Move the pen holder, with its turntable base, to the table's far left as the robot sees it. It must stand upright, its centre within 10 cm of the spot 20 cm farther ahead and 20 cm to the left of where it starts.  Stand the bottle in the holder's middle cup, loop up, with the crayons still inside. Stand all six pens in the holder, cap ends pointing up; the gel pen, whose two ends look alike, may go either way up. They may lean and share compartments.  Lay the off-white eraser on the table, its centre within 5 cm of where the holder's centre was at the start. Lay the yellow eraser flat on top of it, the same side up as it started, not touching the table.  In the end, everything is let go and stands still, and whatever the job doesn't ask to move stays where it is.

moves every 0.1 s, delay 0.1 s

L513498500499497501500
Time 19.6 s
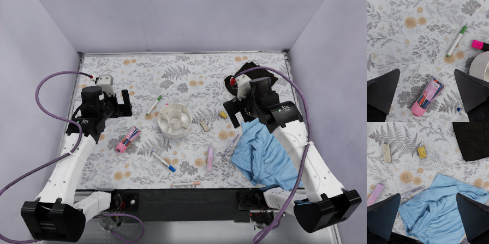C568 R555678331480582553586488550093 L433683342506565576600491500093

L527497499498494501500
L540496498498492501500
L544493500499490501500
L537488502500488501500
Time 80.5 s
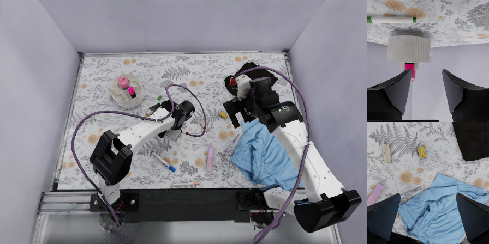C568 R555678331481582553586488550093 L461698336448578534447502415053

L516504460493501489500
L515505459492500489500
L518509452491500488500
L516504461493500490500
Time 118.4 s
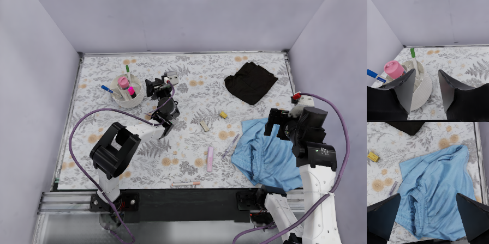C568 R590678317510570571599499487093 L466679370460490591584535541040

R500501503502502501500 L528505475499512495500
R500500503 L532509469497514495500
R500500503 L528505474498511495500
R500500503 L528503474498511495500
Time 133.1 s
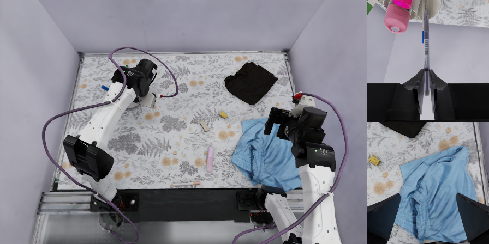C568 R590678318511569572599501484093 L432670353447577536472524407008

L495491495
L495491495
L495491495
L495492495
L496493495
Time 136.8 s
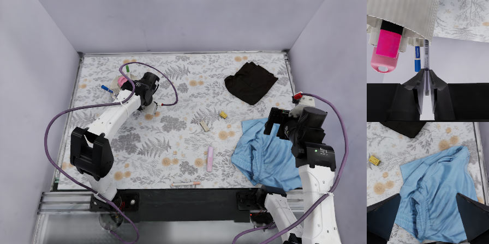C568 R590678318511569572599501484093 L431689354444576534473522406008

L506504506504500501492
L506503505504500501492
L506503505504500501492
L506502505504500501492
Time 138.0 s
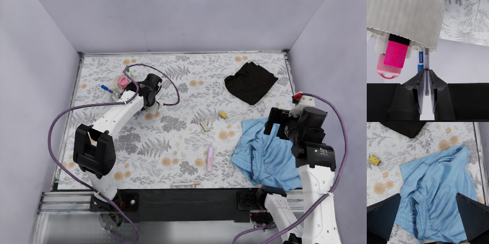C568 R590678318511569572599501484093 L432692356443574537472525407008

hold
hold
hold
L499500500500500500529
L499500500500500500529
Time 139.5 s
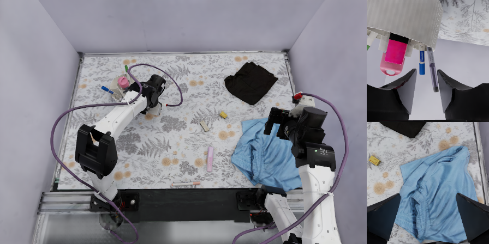C568 R590678318511569572599501484093 L438688354444574537472525407036

L527473463
L524487457
L513489467501497500500
L512493467501497496516
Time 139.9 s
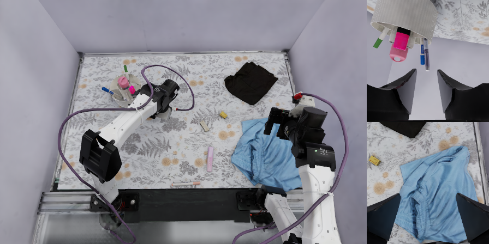C568 R590678318511569572599501484093 L449686345445575538470525408036

L513495466502497491516
L520499460501498487512
L519498467501499488500
L523500467500498487500
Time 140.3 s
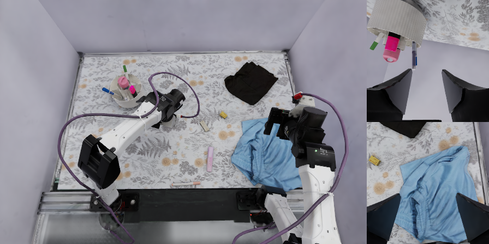C568 R590678318511569572599501484093 L452687338449577538473527408052

L522504467499497488500
L526508461498497487500
L521504467498498490500
L521502466498497490500
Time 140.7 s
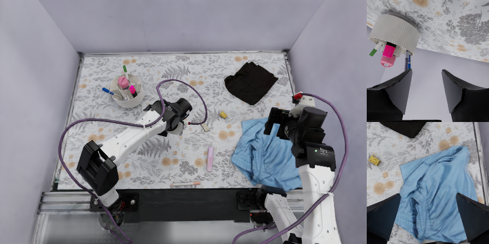C568 R590678318511569572599501484093 L460690329457582537476529407052

L520502466497496490500
L524505460496496489500
L519503466496497491500
L519503465496496491500
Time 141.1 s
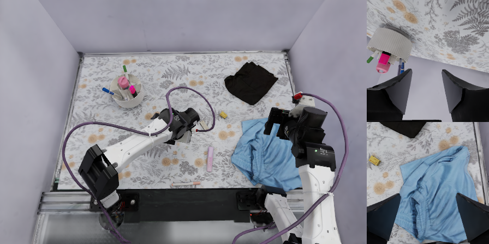C568 R590678318511569572599501484093 L468693321464587535479529407052

L519503465496495492500
L523504460495495491500
L519503466496497493500
L519504466495496494500
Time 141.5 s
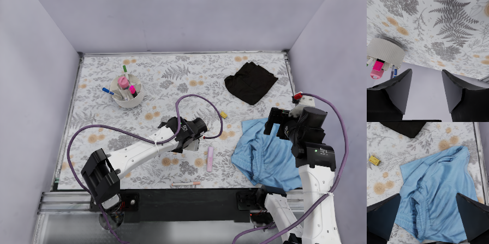C568 R590678318511569572599501484093 L477696311471590532483528405052

L519506465494495494500
L523508461493494494500
L520507467494496496500
L521508468493495496500
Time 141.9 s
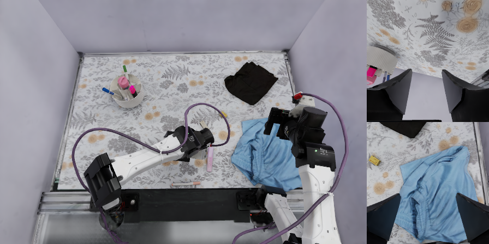C568 R590678318511569572599501484093 L483698302476593527487525404052

L523507468493494496500
L529507464493494495500
L525503470494495495500
L525504469493495495500
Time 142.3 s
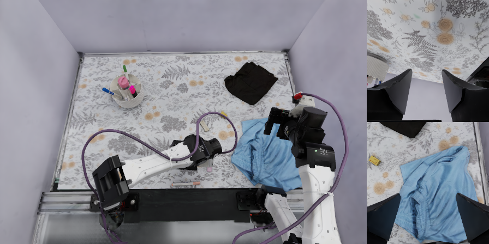C568 R590678318511569572599501484093 L489702295477595523490521403052

L525504469492494496500
L531506464492493496500
L525505469493495497500
L524507467491494498500
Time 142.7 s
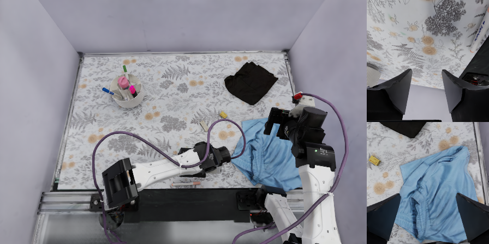C568 R590678318511569572599501484093 L497705287480596517495517402052

L523506468491493498500
L527507467490492497500
L522506470491494498500
L517506472491494499500
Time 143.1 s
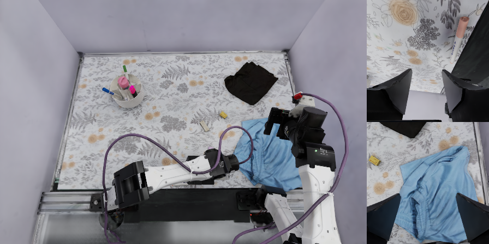C568 R590678318511569572599501484093 L505710278481598509500509400052

L514504477492494500500
L513504480492494500500
L511503481493495501500
L509502483493496501500
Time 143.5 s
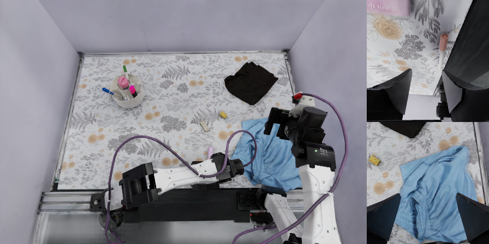C568 R590678318511569572599501484093 L509714274481598503506504400052

L507498486494497500500
L505498488495498500500
L504499489496498500500
L504502490497499500500
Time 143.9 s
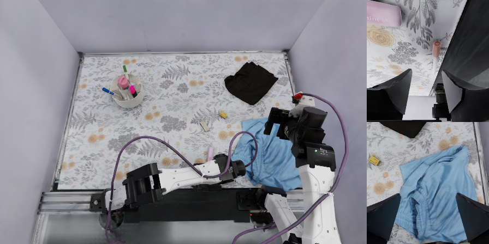C568 R590678318511569572599501484093 L510715272481598500508501400052

L504504490
L505503491
L504502492
L503501493
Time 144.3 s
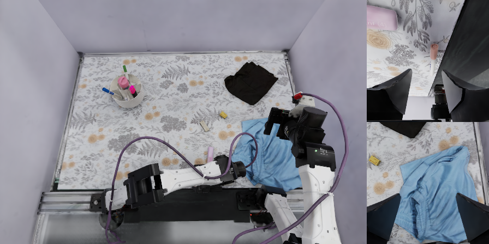C568 R590678318511569572599501484093 L511716271481598499508501400052

L502500493
L502499493
L501499493
L501499494
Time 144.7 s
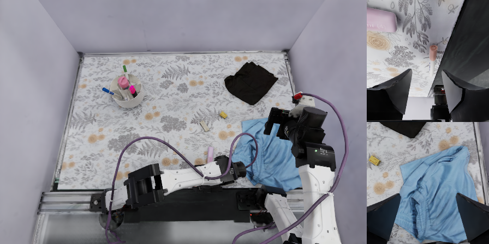C568 R590678318511569572599501484093 L511717271481598499508501400052

L501499496
L501498498
L500498500
L500497500
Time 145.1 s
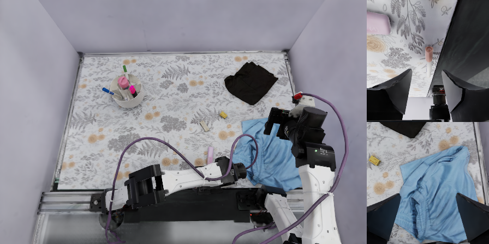C568 R590678318511569572599501484093 L511717269481598497508499400052

L500497501
L500497501
L500498501
hold
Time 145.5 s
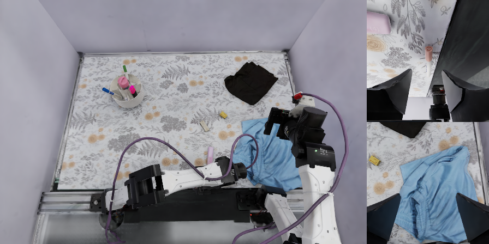C568 R590678318511569572599501484093 L511717269481598497508499400052

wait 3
L502502500
L504504499
L506506498501501500500
L505506497
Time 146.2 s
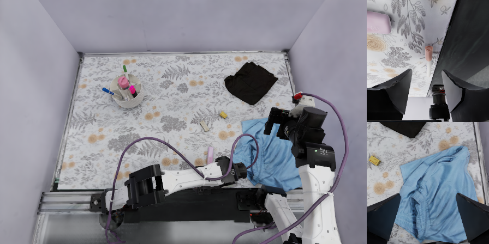C568 R590678318511569572599501484093 L512717269481598497508499400052

L503509497
L501510499
L501510500
L501513501
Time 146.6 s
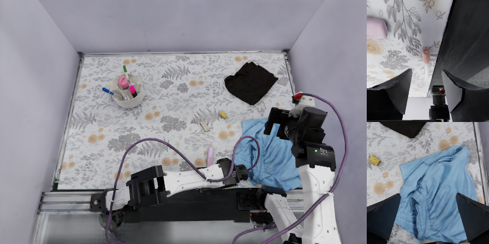C568 R590678318511569572599501484093 L512718268481598497508499400052

L500515501
L499516501
L497518500
L497519500
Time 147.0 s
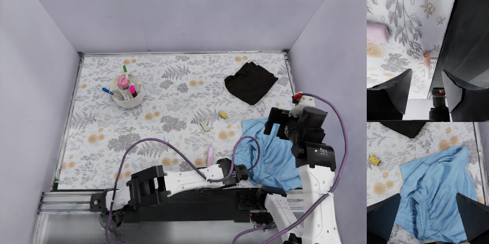C568 R590678318511569572599501484093 L513719269482598498508499400052

L497518500
L498518500
L498517500
L497516500
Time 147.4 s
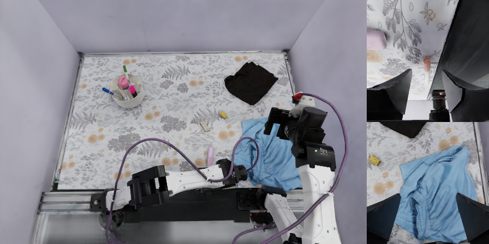C568 R590678318511569572599501484093 L513721269482598497508499400052

L497515500
L497513500500500501460
L497511500501500501460
L496510500500500501460
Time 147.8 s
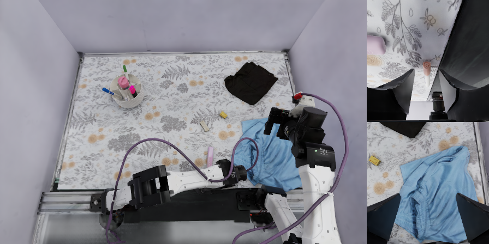C568 R590678318511569572599501484093 L513723269482598498508499400028

L496510500500500501485
L496510500500500501489
L496509500500500501489
L500500500500500500489
hold
L500499500
hold
L500489501501499499490
L500479503503498498490
L500467511508495493490
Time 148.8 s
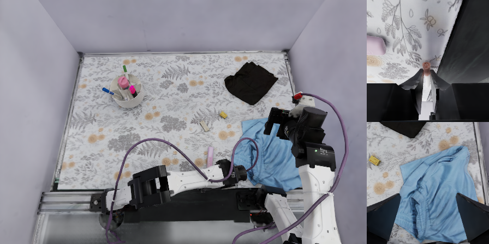C568 R590678318511569572599501484093 L513723269482598498508499400012

L502456520513492488490
L501449535518489484490
L498447547521487482490
L494458555521486485490
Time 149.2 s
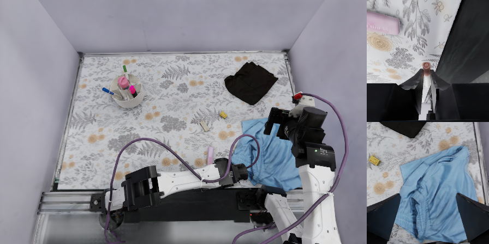C568 R590678318511569572599501484093 L514713271490599504513506401012

L493469559520486487490
L494476557519487489490
L494478554518489490490
L494475554518489489490
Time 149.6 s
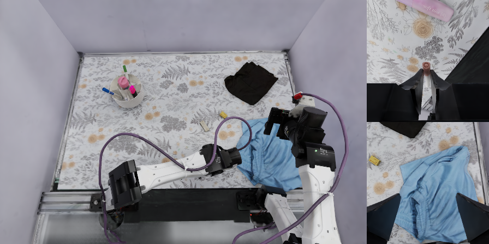C568 R590678318511569572599501484093 L511704287499598520528519406012

L493472556519489489490
L494476545516492491490
L493476545516492491490
L492477546516492492490
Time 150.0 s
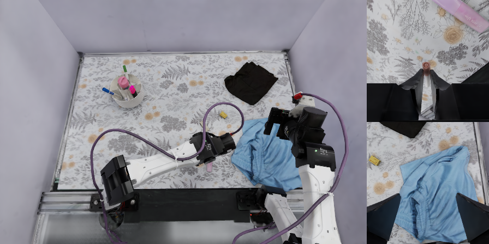C568 R590678318511569572599501484093 L509700298503596529538526411012

L490475552517491491490
L491476546515493492490
L490474546516493492490
L489473546516493493490
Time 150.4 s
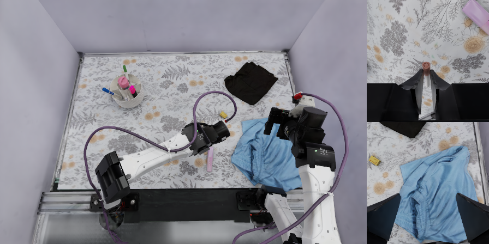C568 R590678318511569572599501484093 L507697309505593538546531417012

L487472551518491492490
L488474545516492493490
L486472546517492493490
L486470546517492493490
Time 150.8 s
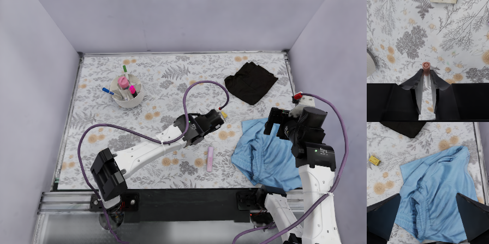C568 R590678318511569572599501484093 L503694319506589546553536423012

L483467550518490492490
L485470544517491493490
L484468544518491493490
L484465545519491493490
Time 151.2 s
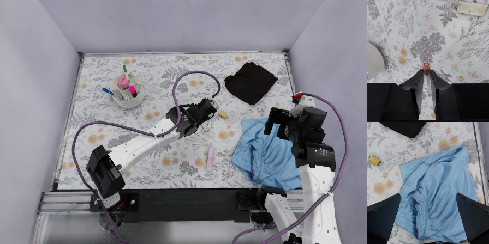C568 R590678318511569572599501484093 L498690330505584554561540432012

L481462550520489492490
L482465544517490493490
L480463544518489493490
L481459544519489493490
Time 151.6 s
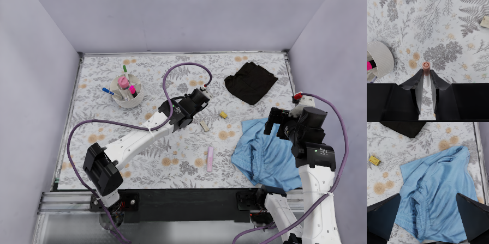C568 R590678318511569572599501484093 L494688339503580560567543440012

L479454549522488492490
L482456543520490492490
L480453544521489492490
L479451544522488492490
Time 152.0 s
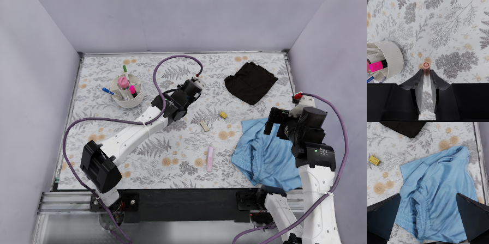C568 R590678318511569572599501484093 L488685348499575566573546449012

L475447548524486492490
L479451540521488493490
L476451539522487493490
L475452539522487493490
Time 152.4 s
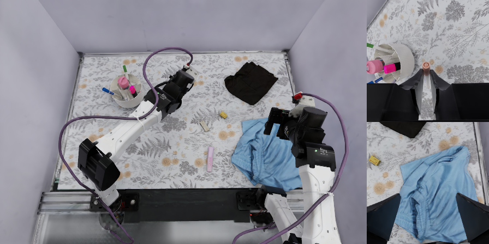C568 R590678318511569572599501484093 L482679357495568574579548461012

L472451541522485493490
L465448543524483492490
L463446543525481492490
L468453538524483493490
